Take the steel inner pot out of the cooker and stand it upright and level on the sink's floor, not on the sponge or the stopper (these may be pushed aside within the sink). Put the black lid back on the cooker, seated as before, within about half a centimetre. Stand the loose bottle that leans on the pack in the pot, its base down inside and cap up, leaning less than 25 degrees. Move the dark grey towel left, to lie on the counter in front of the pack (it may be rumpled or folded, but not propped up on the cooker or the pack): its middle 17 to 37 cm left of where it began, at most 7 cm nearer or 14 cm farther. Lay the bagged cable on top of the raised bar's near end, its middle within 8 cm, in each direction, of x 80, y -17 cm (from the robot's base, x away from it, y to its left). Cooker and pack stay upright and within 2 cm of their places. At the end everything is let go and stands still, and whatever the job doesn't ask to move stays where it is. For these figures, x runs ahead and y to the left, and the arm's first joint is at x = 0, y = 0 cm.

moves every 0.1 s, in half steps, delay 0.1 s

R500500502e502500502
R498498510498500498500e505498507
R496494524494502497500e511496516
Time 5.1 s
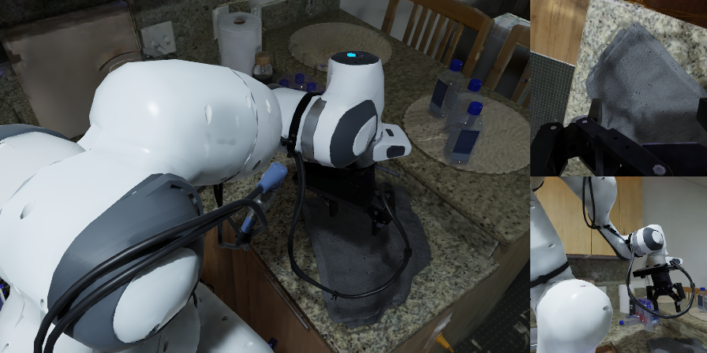C545 R544668384514599490424517562085e464564302

R492490541491504492500e519492530
R489486561488504490500e527490543
R482484576486506487500e534488557
R475484593484506485500e542488569
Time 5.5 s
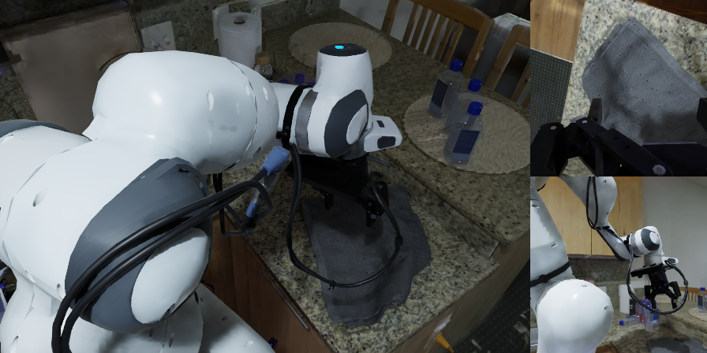C545 R541668390517598488425520563085e466564304

R464484607483506483500e549490580
R451484623483506481500e553492591
R437486637487508479500e557496600
R418488650491508480500e560500608
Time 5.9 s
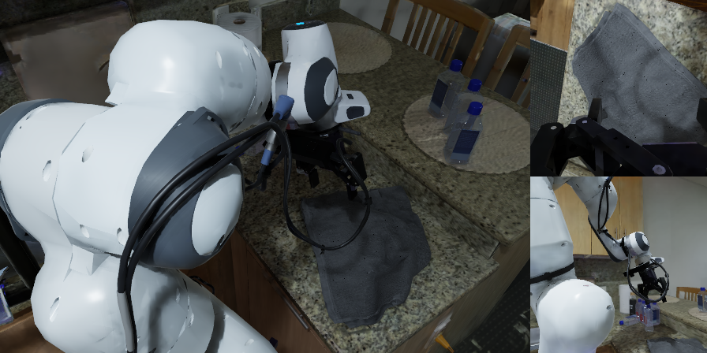C545 R534666405525595482428531562085e471562313

R400490657496508479500e560508615
R381492663500510480500e559514621
R361492664505512483500e557522624
R342490662509514485500e554530628
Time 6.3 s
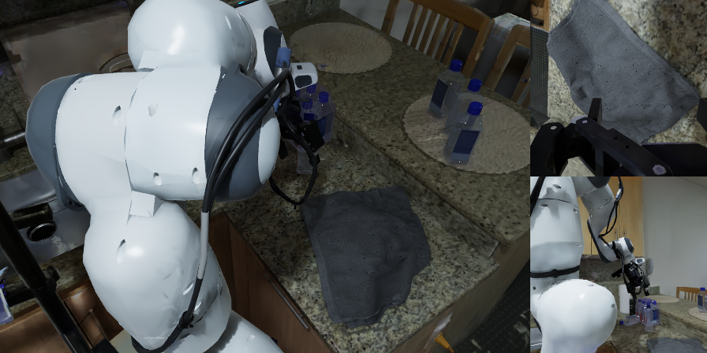C545 R517664427534592481433538564085e477563327

R329488656514514490500e550538629
R319482648519518493500e548544629
R313474637522522500500e547552624
R313466625525526507500e543558622
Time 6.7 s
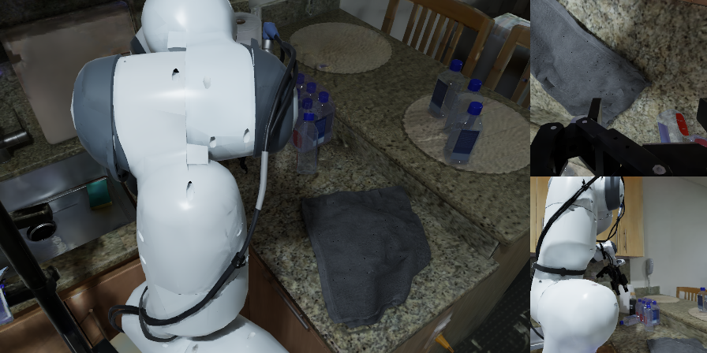C545 R488663448539591488439536570085e482567342

R315458613526530513500e539564619
R321454600525536517500e534568614
R332448587522540522500e529572611
R348446576520544526500e524576604
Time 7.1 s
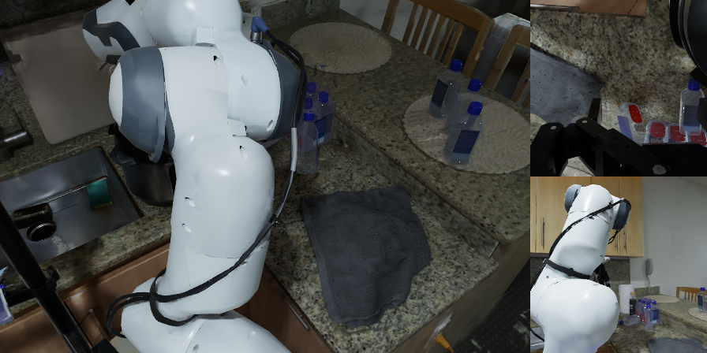C545 R456655464533594499449519584085e486574357

R366444567517546530500e519576597
R388446559515548531500e516576588
R407450552510550532500e512574579
R425454545504548531500e509572573
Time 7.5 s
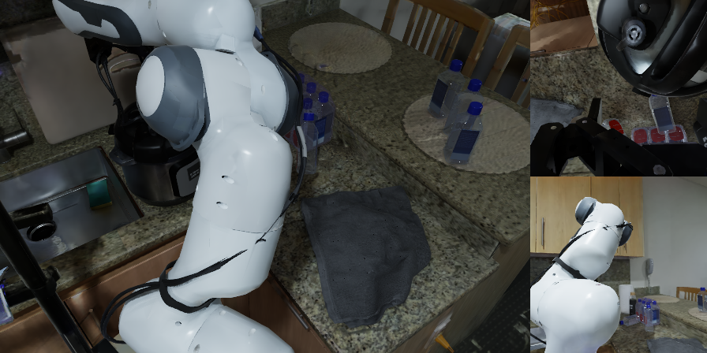C545 R438648471522598503464505593085e487582367

R442460540501548531500e504568566
R455468535499544528500e500564557
R466476528498540524500e499556549
R478482522494534519500e497548538
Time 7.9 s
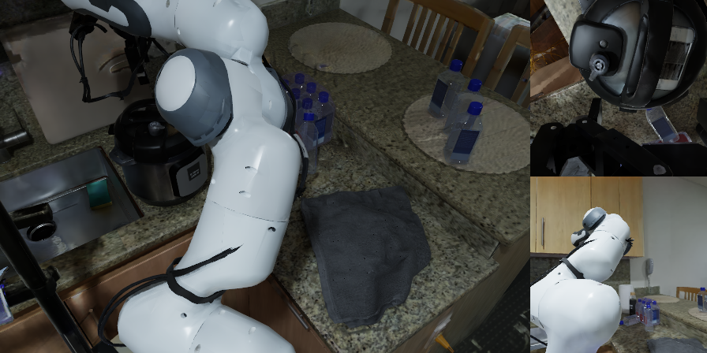C545 R429641477508600503485498599085e488590375

R485486518495528515500e494538531
R490490510494520511500e494528523
R495492505497512506500e495518515
R500494502498506502500
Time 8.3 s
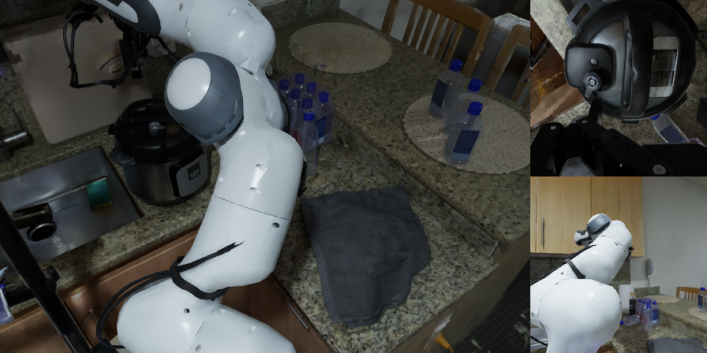C545 R426640479500600501497499600085e488594379

R500494500
R502494498
R502496498
R502496498
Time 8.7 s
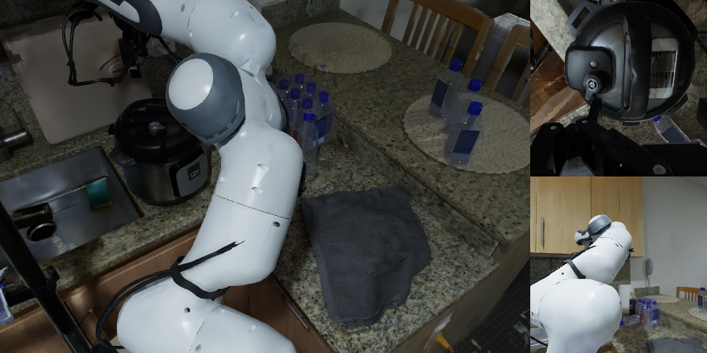C545 R426640480500600501498499600085e488595380

hold
hold
hold
hold
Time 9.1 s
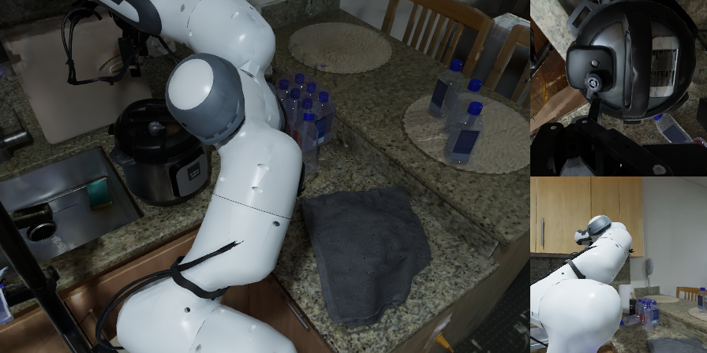C545 R426639479500600500499500600085e488596380

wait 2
R502510500500500500495
R504522503500498500495
R507552505500496500480
R511578506500494500484
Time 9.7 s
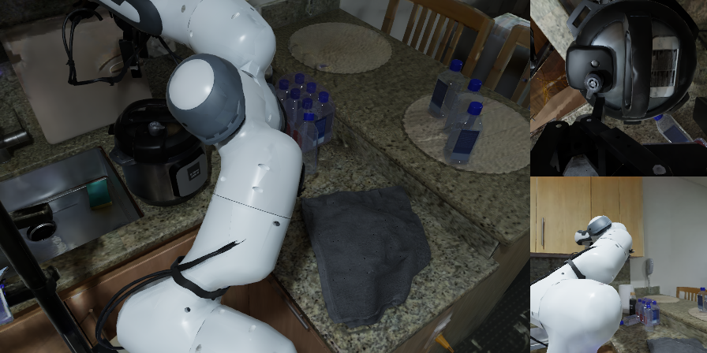C545 R426640480500600500499500600079e488596381

R511574508502494500487
R511584506502494502487
R509582506504496501492
R509578504504496501492
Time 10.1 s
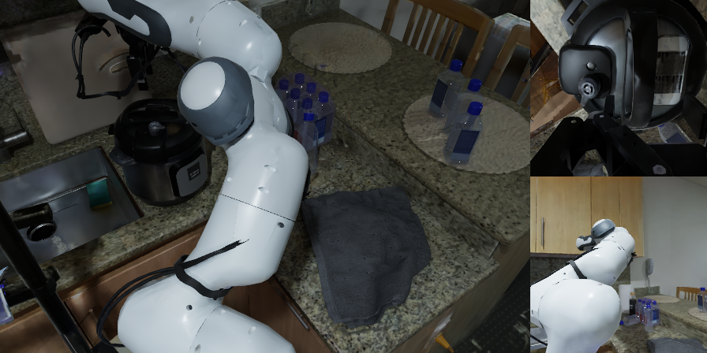C545 R427651481500600498497502600061e491599382

R508564501
R506556501
R506548501
R506544501
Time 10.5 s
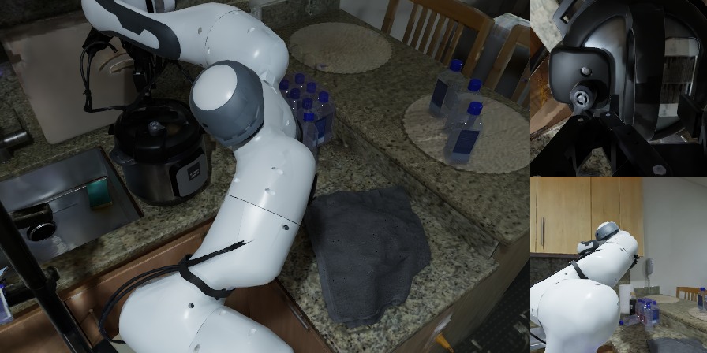C545 R428659481499600498496502600055e495602383

R506538501
R508534501
R508530501
R508530501
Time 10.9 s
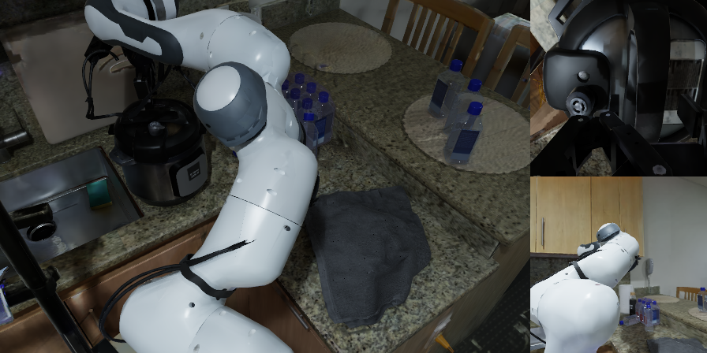C545 R427664481500600498496502600055e496603383

R508530501
R508530501
R508524501
R508518501
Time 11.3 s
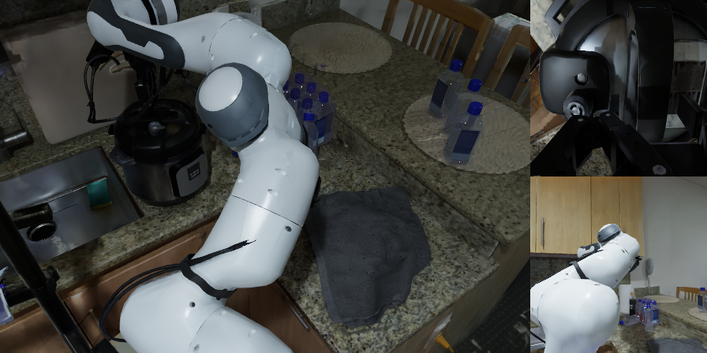C545 R427666481500600498496502600055e497603384

R508512501
R506510501
R508508499
R508504499
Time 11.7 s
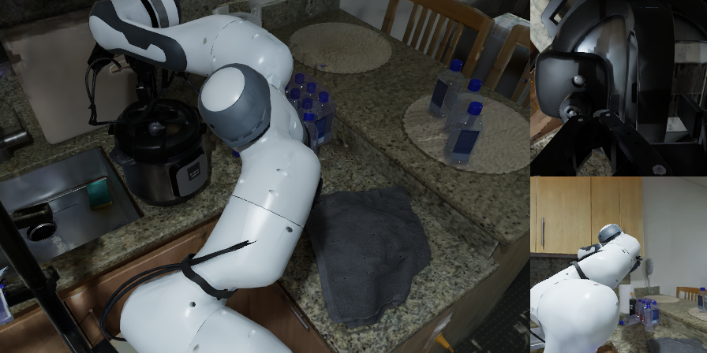C545 R428668481499600499496501600055e498604384

R506500499
R504494499
R502492498
R500492498
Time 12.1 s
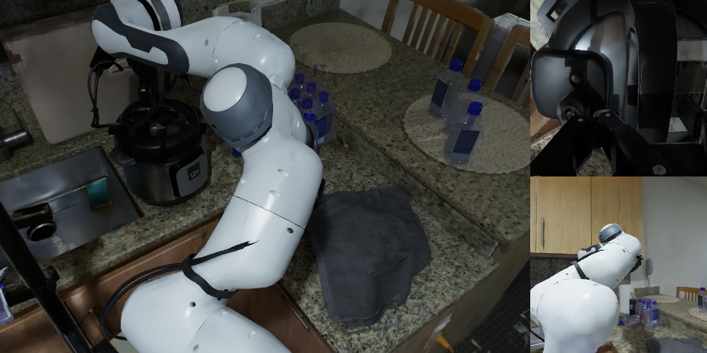C545 R428669481500600500496500600055e498603383

R500496498
hold
hold
hold
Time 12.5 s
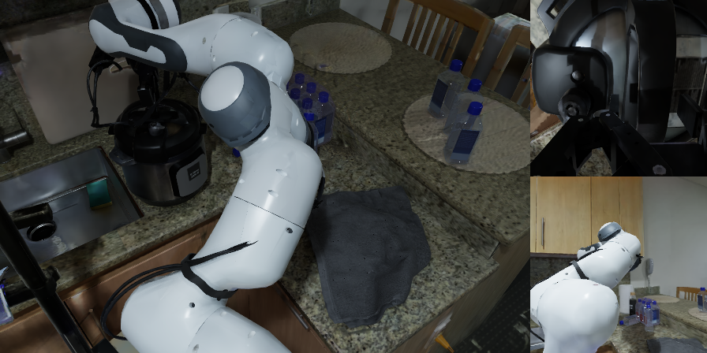C545 R429668481501600501496499600055e498602383

R496502499
R494500499
R494500499
R494500499
R496500499
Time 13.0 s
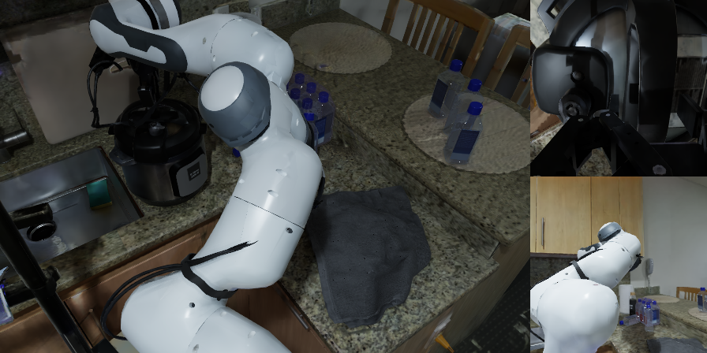C545 R429668481501600500496500600055e498602383

hold
hold
hold
R498500502500500500460
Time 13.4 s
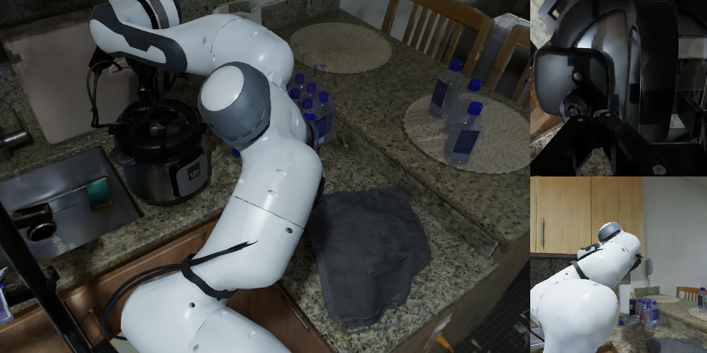C545 R429668481500600500496500600055e498602383

R498500502500500500460
R498500502500500500460
R498500502500500500460
R500500502500500500464
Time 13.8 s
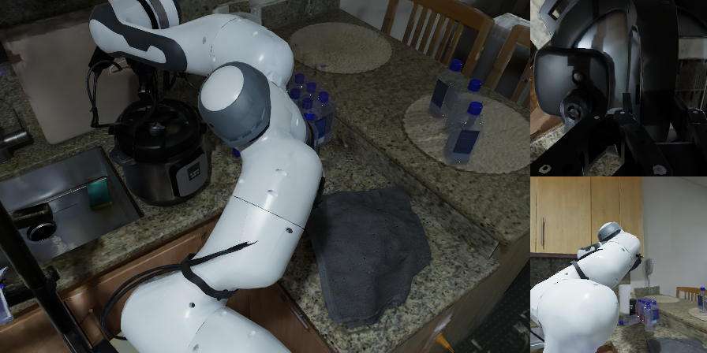C545 R428668481500600500496500600032e498602383

R500500502500500500470
R500500502500500500470
R500500502500500500470
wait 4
R500488502
R500476502
R500446502
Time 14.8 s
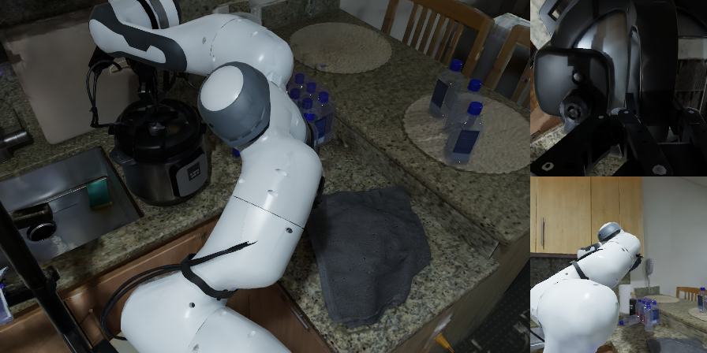C545 R428668481500600500496500600029e498602383

R502414500
R525398494500492500490
R547390488500484500490
R577410481500476500490
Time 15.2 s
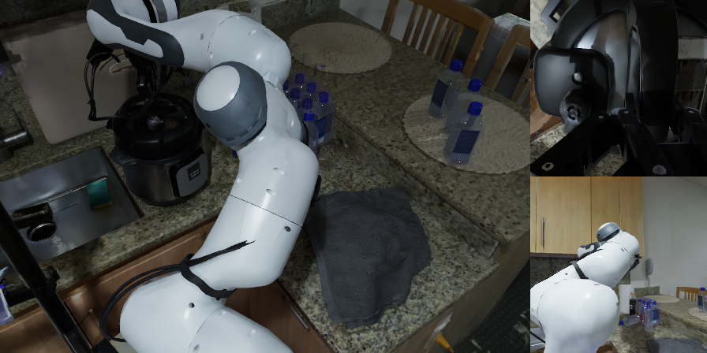C545 R428663482500600500495500600029e497602383

R598432475500470498490
R611454469500468498490
R589468467500474498490
R586474463501472496490
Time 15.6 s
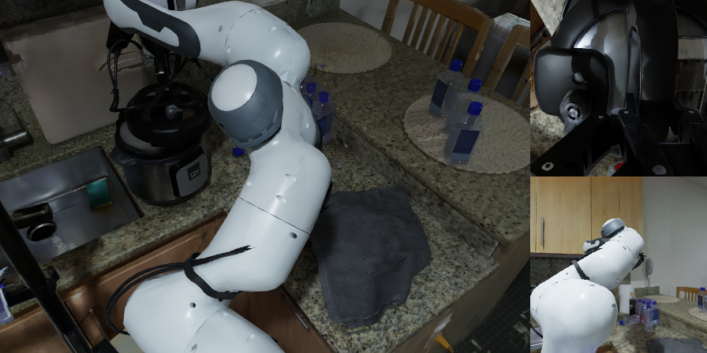C545 R440657482498600499484501599029e503600380

R584474462503470496490
R588472461503466496490
R575472467505472497490
R581472468505472497490
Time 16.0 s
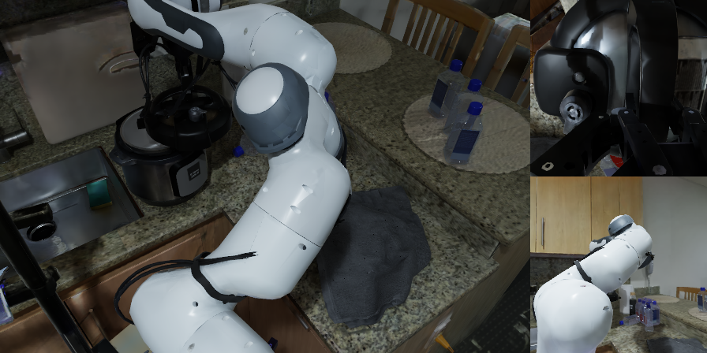C545 R454657479498600498470502595029e512599375

R583472468505470497490
R591472470507466497490
R574472475507472497490
R578474475507472497490
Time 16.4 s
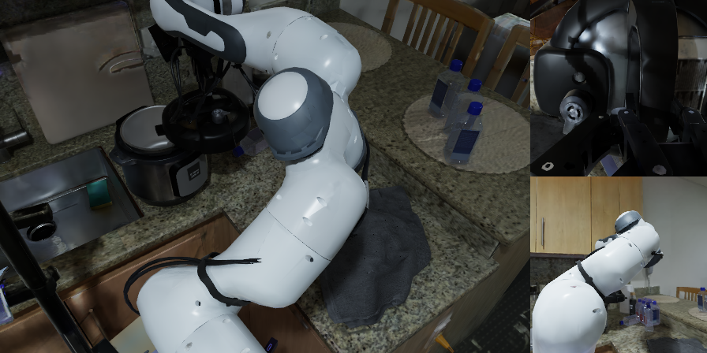C545 R465657476499600497460502591029e519598370

R582476476507470497490
R590478476507466497490
R573476481507474497490
R577486481509474497490
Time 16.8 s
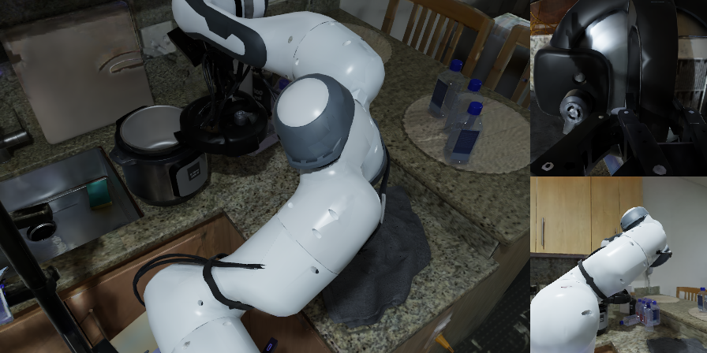C545 R478658473498600497447502585029e526598365

R579496482509472497490
R572498483509472497490
R568516484509474497490
R559532488509476497490
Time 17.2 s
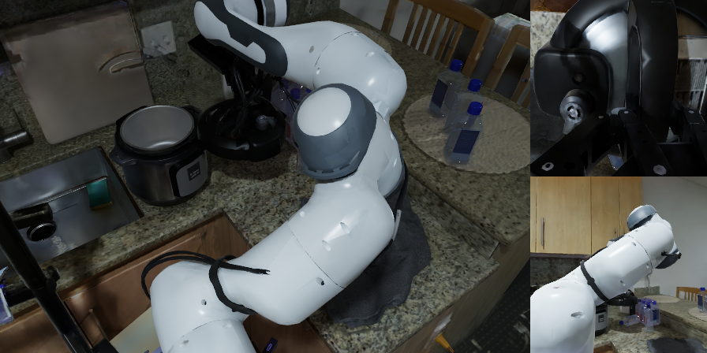C545 R488661471499600496439502579029e531600361

R544530492509480497490
R527544495509484497490
R518554499509488497490
R514564501511490496490
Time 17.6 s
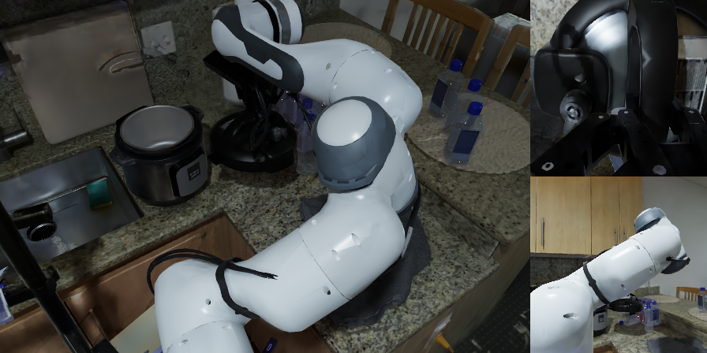C545 R493671469498600496434502575029e536604359

R512570500511492496490
R510572500509494496490
R508570499509496496490
R508544501509496496490
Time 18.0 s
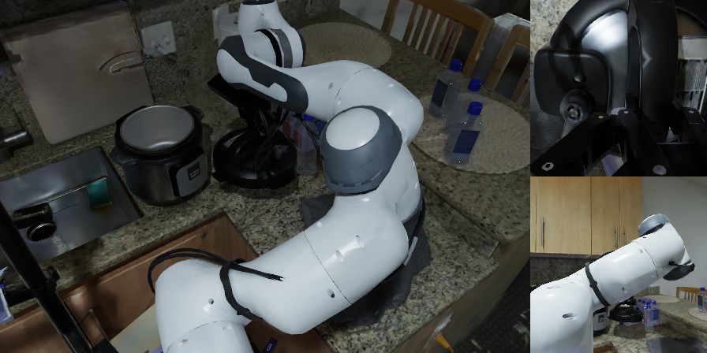C545 R494684469498600496432502573029e539608360

R505544505511498496490
R503546507511498496490
R503558507511500496490
R501542504509500496490
